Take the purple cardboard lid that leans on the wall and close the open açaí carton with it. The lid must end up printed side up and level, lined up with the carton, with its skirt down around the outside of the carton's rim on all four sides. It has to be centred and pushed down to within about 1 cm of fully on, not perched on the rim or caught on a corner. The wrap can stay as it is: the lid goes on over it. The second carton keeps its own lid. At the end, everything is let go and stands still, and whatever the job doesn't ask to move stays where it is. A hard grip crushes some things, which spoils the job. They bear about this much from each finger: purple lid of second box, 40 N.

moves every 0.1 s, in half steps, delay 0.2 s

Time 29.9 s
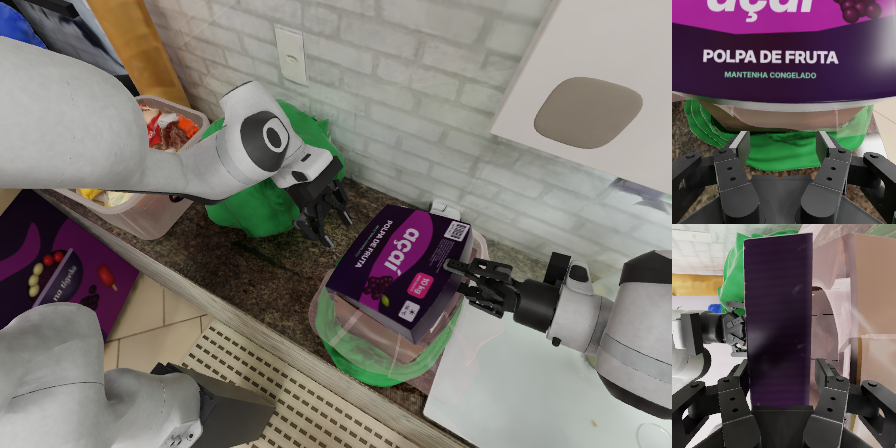C558 R551636308421536550529593480055e555536197 L501649335551579466445500416059e418535270

hold
hold
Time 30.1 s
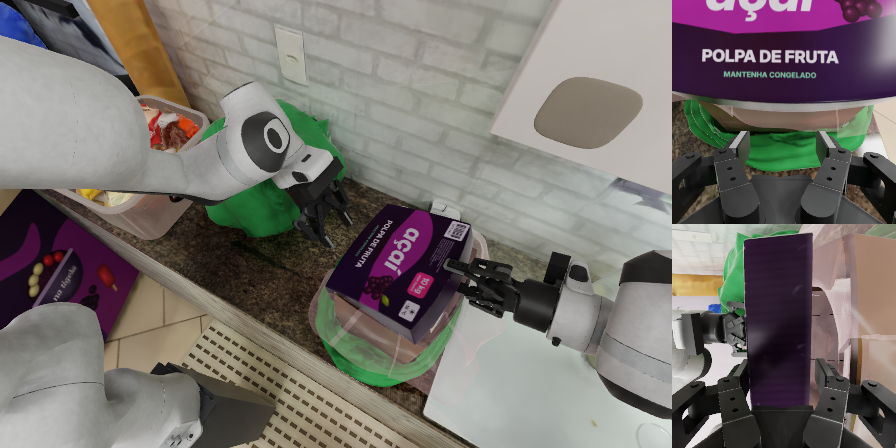C558 R551636308421536550529593480055e555536197 L501649335551579466445500417059e418535270

hold
R502498499500498500514
R502496499500498500511
R508494494500498500511
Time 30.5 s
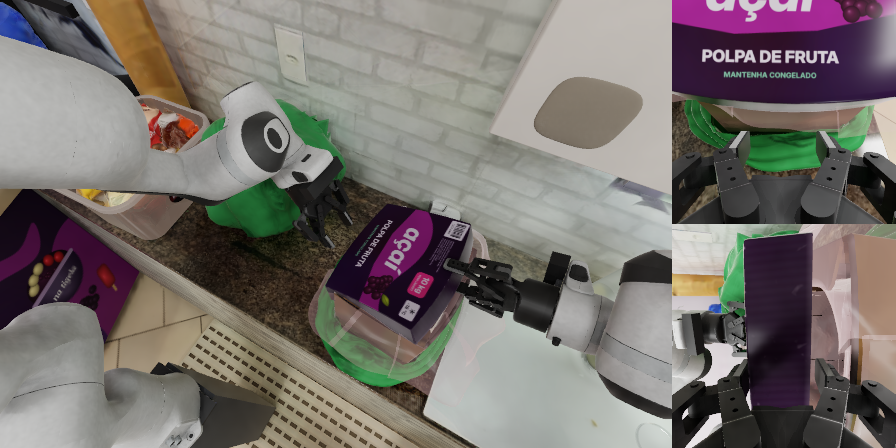C558 R551636308421535550529594480055e555536198 L501649335551579466445500416059e418535270

R516492488500500500505
R532486478 L513504494
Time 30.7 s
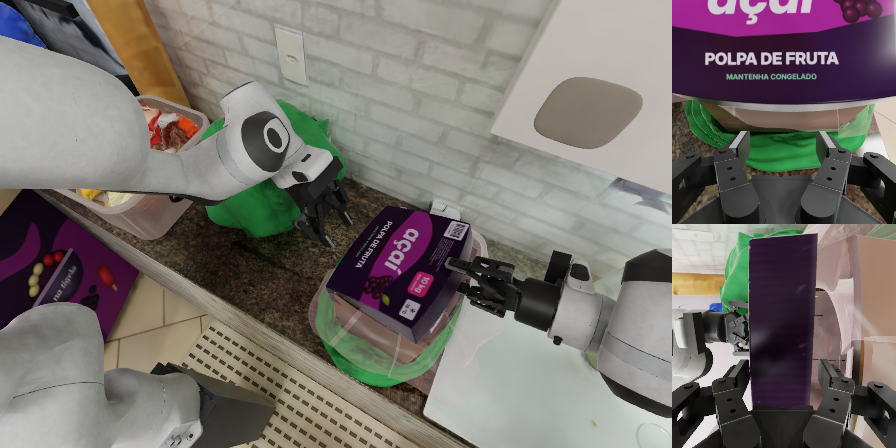C558 R551635308421535550529594480064e556536198 L501649335551579466445500416059e418535270

R537476471 L524508489
R547472464 L529512486499498498500
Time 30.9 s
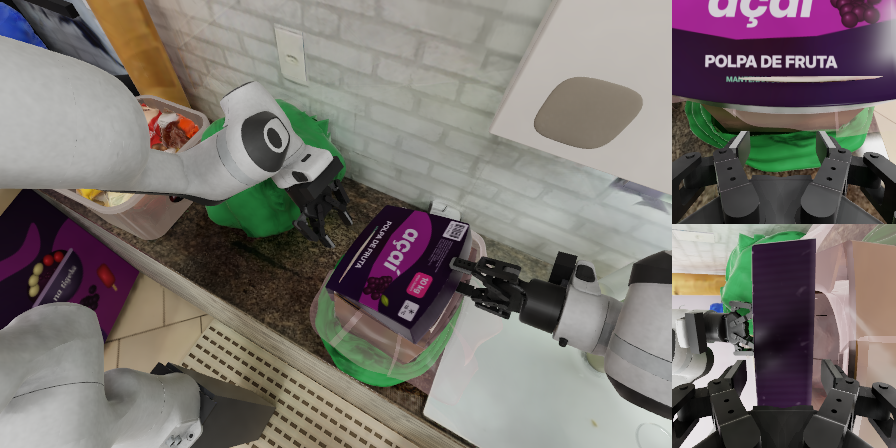C558 R553635307421535550529594481066e556536197 L502649335551579466445500416059e419535270

R549472464 L525510488
R537480471 L514506493
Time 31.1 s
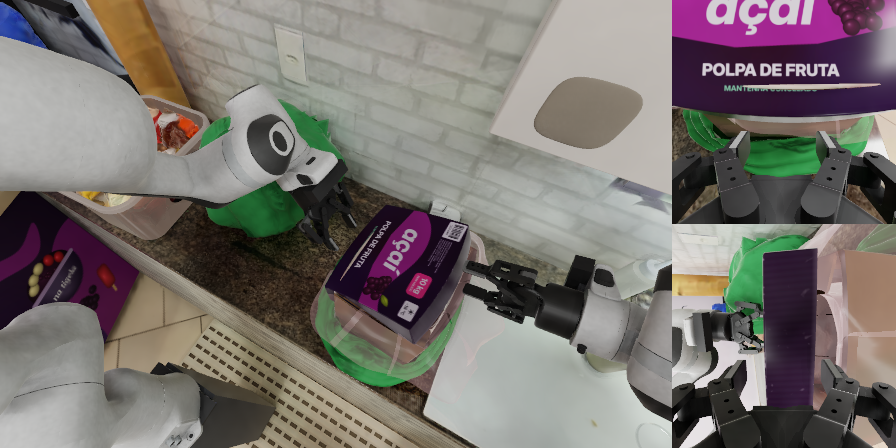C558 R558632304421535550529594481066e556535194 L504650334551579466445500416059e420536270

R527482478 L512502492
R523486483 L512500492
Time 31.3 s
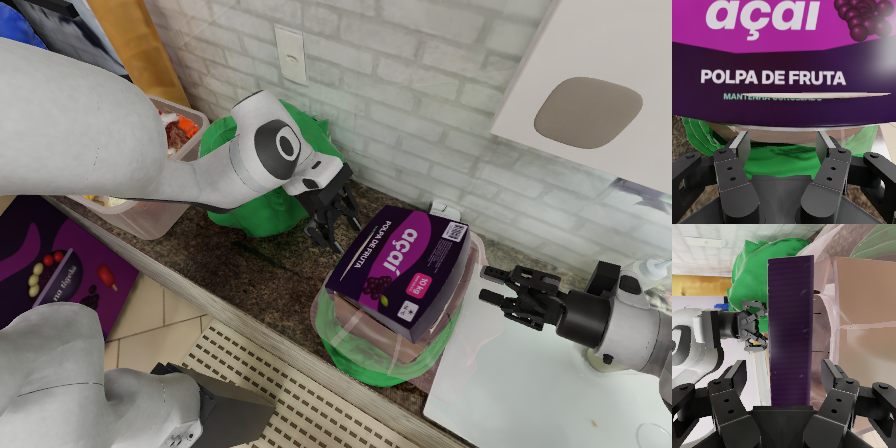C558 R563629301421535550529594481066e557535192 L507651333552578466446500416059e421536270

R526486481 L512500492
R523488483 L510500493
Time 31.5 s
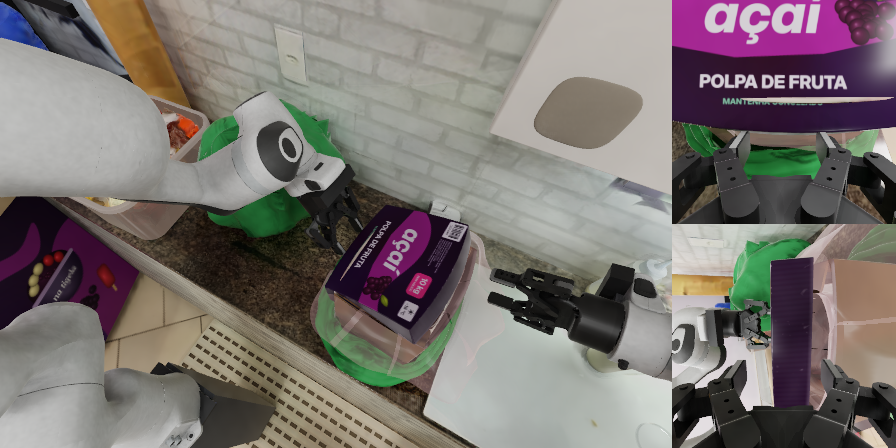C558 R566628299421535550529594481066e557535190 L508651332552578466445500416059e422536270

R514492487 L512500492
R509494491 L514498491
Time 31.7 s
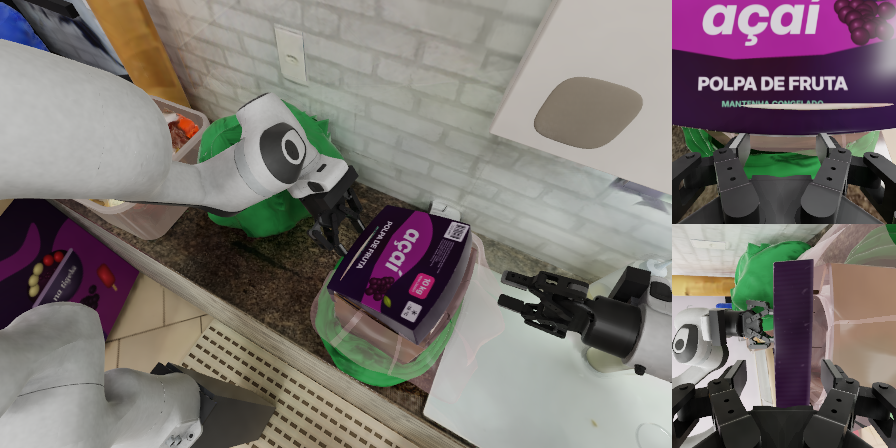C558 R569626297421535550529594481066e557535189 L509651331552578466445500416059e422536270

R509494491 L515498491
R506498493 L512500492
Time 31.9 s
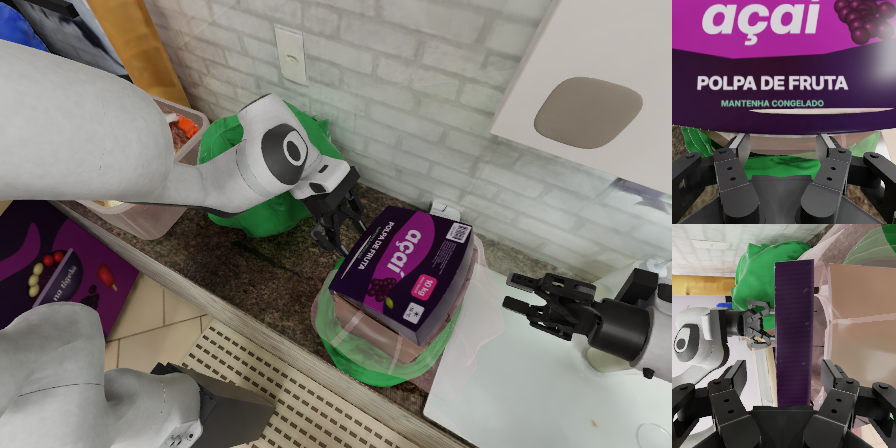C558 R570625296421535550529594481066e557535189 L510651330552578466445500416059e422536269

L512500492
L509500496
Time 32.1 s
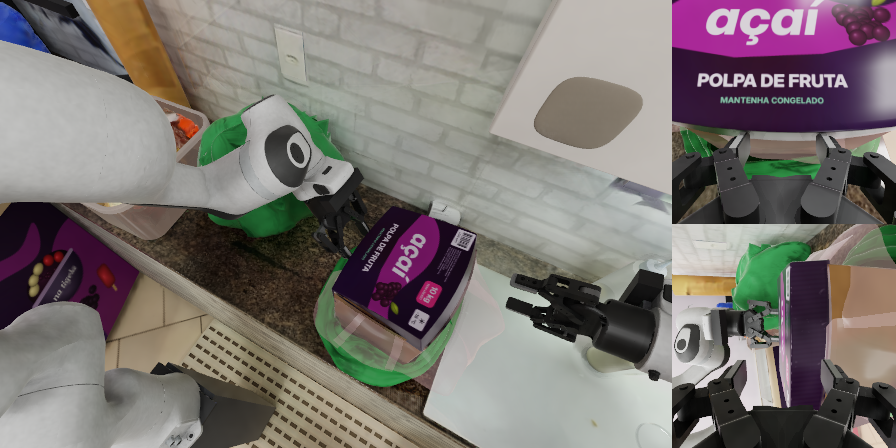C558 R571625296421535550529594481066e558534189 L511651329552578466445500416059e422536269

L507500497
L505500497
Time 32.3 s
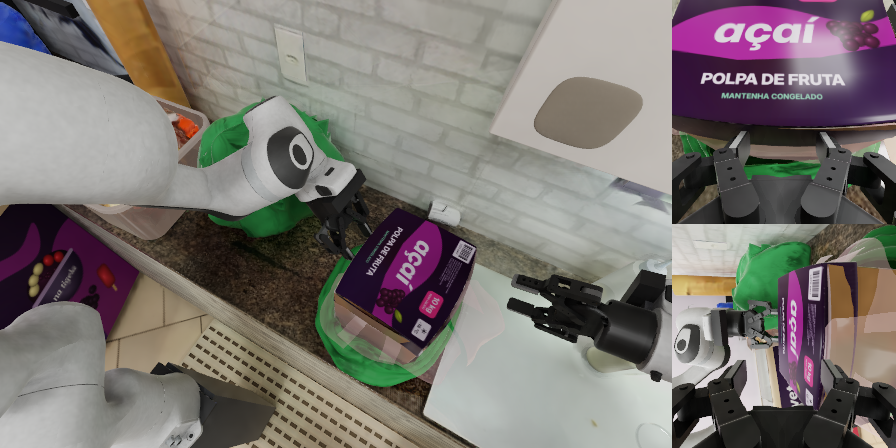C558 R571625296421535550529594481066e558534189 L512651329552578466445500416059e423536269

L505500497
hold
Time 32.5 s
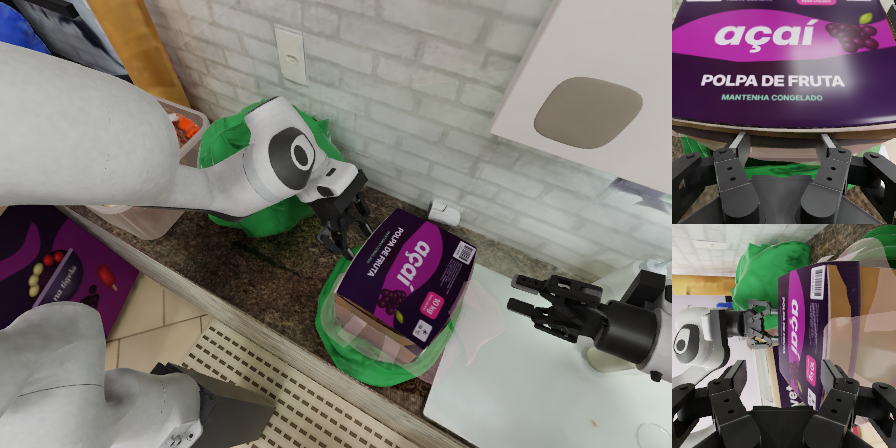C558 R571625296421535550529594481066e558534189 L513651328552578466445500416059e423536269

hold
hold
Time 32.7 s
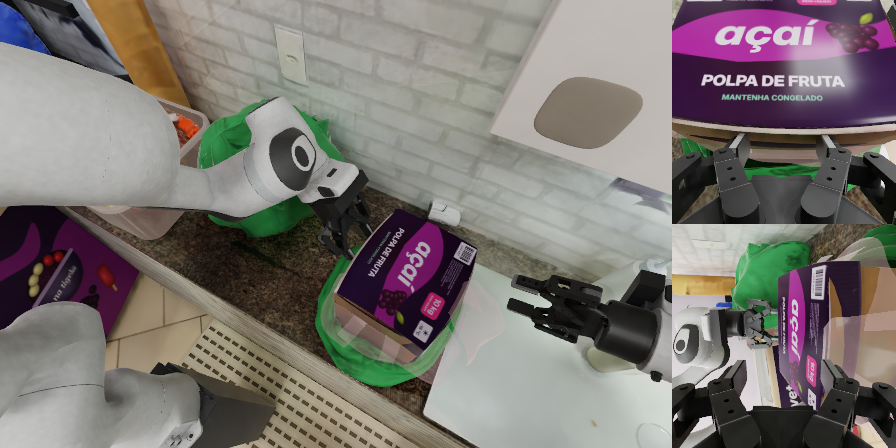C558 R571625295421535550529594480066e558534189 L513651328552578466446500416059e423536269

hold
L480490514
L458480529
L436454539
L431436537
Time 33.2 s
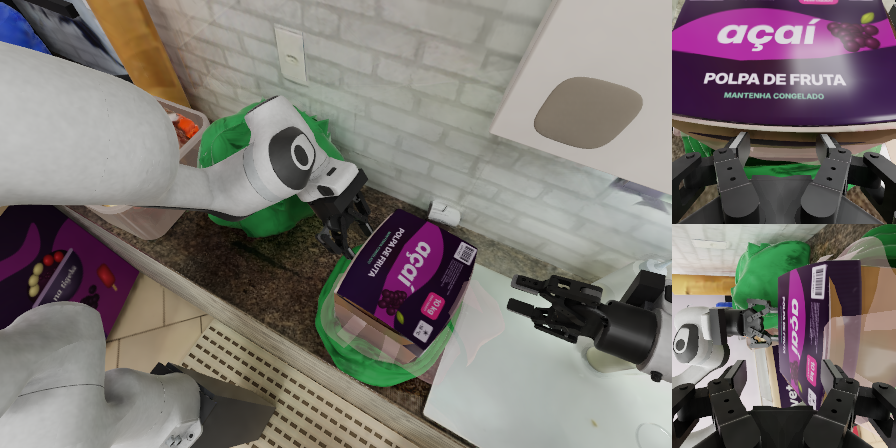C558 R571625295421535550529594480066e557534188 L512650330552579467446500416059e422536269

L435430535
L437434534
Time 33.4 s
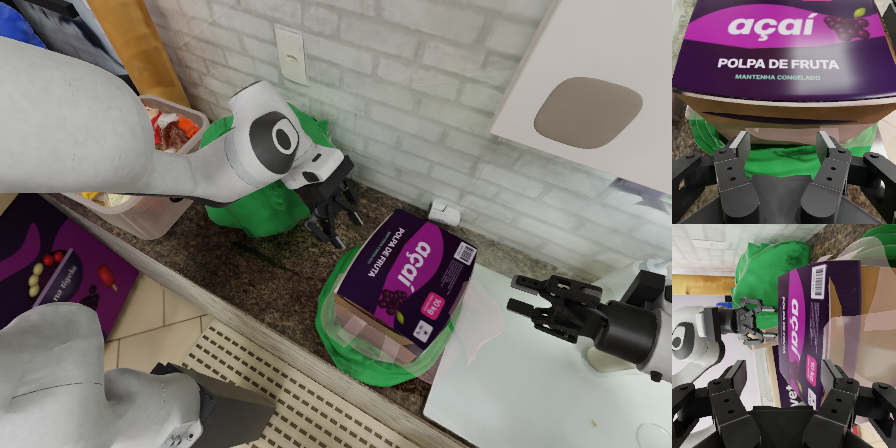C558 R571625295421535550529594480066e557534188 L505645335553578467446500416059e417535269

L460464519
L486488502
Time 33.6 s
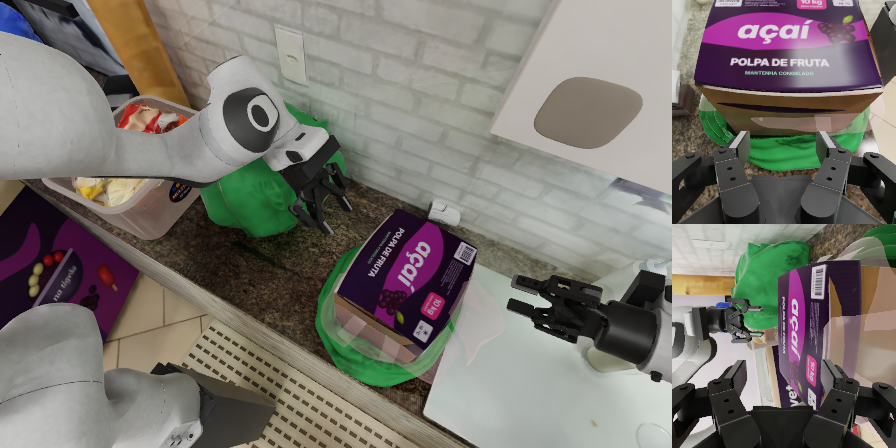C558 R571625295421535550529594480066e557534188 L499637338553578467446500416059e412534267

L501508493
L499506498
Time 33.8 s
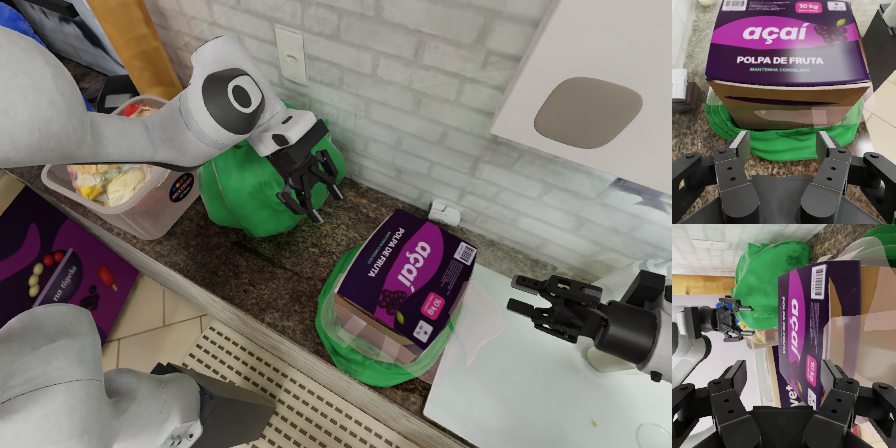C558 R571625295421535550529594480066e557534188 L496633340553578466446500416059e409534266

L495496503
L496496500
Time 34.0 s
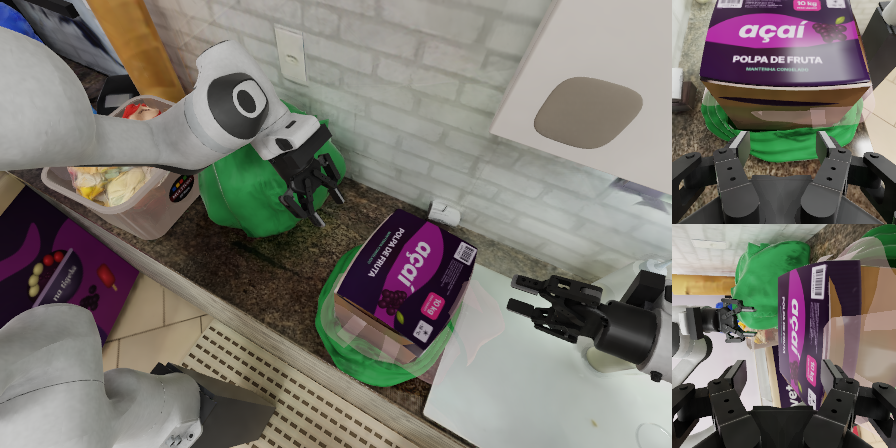C558 R571625295421535550529594480066e557534188 L496635340552579466446500416059e410534267

hold
hold
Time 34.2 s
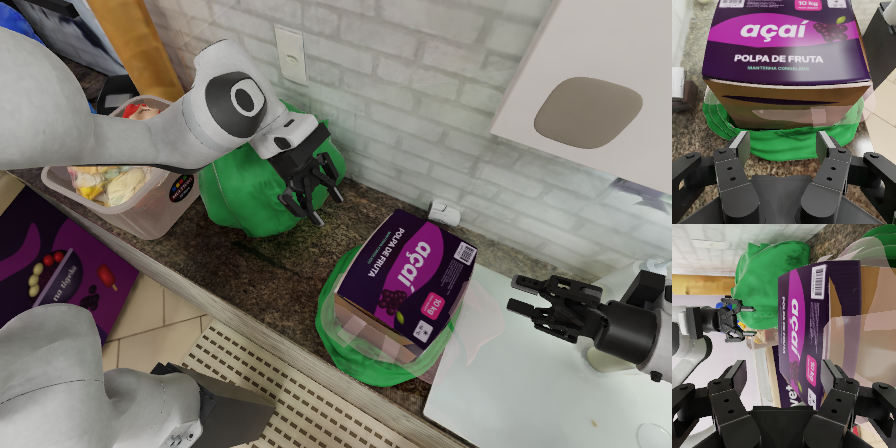C558 R571625295421535550529594480066e557534188 L496634340552578466446500416059e410534266

hold
hold
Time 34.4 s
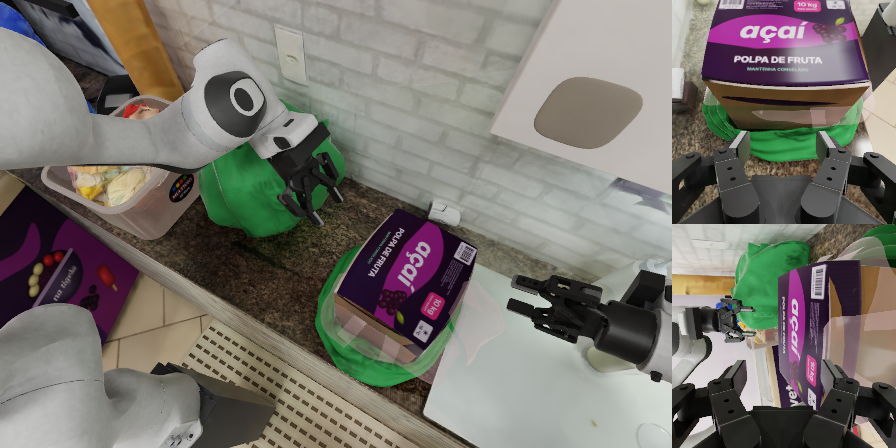C558 R571625295421535550529594480066e557534188 L496634340552578466446500416059e409534266

hold
hold
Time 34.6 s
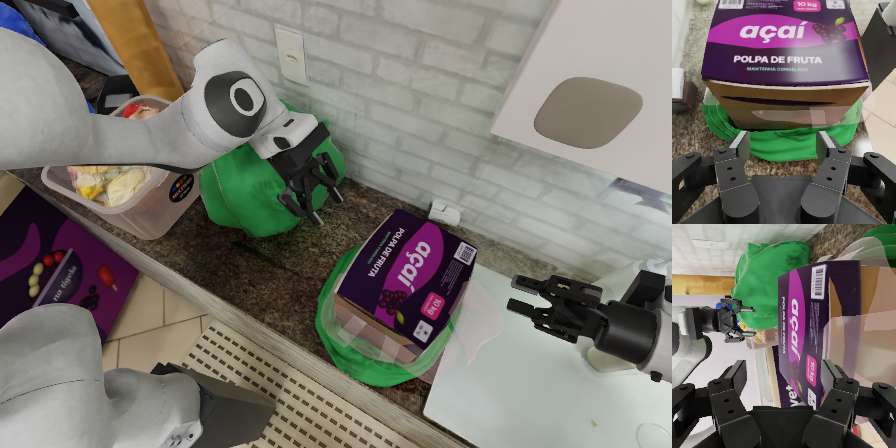C558 R571625295421535550529594480066e557534188 L496634340552578466446500416059e409534266

hold
hold
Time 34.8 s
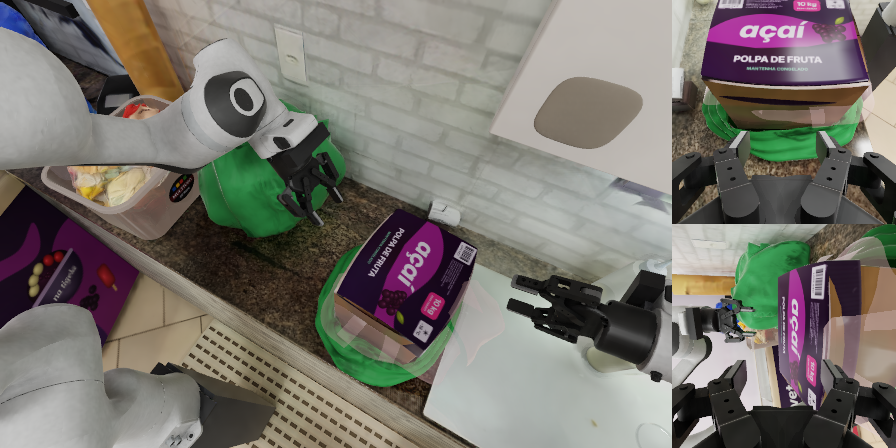C558 R571625295421535550529594480066e557534188 L496634340552578466446500416059e409534266

hold
hold
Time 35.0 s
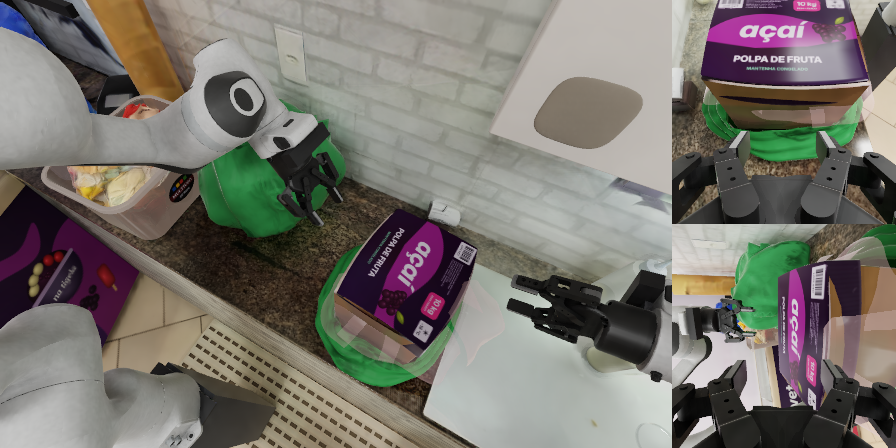C558 R571625295421535550529594480066e557534188 L496634340552578466446500416059e409534266

hold
hold
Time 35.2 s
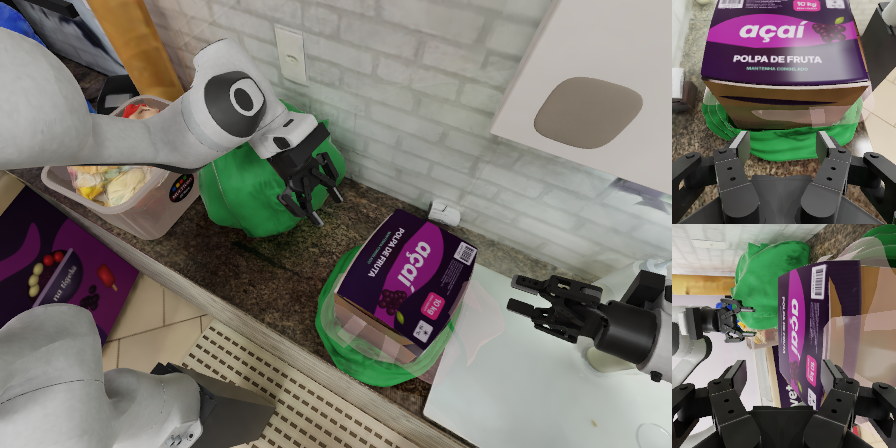C558 R571625295421535550529594480066e557534188 L496634340552578466446500416059e409534266

hold
hold
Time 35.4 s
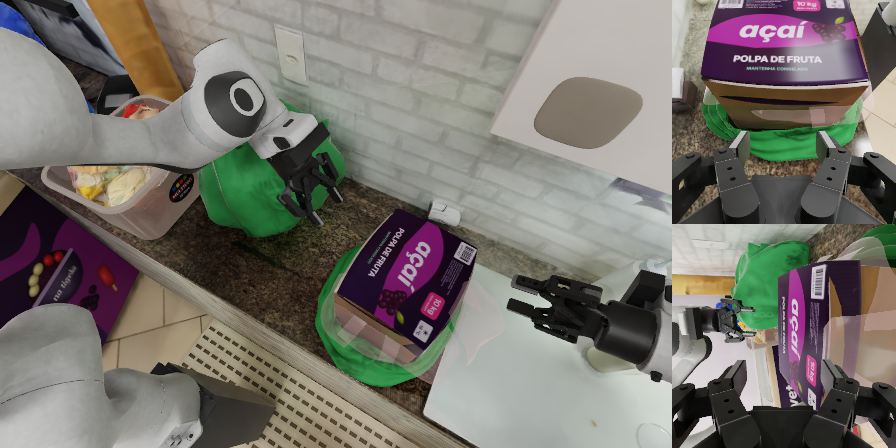C558 R571625295421535550529594480066e557534188 L496634340552578466446500416059e409534266

done
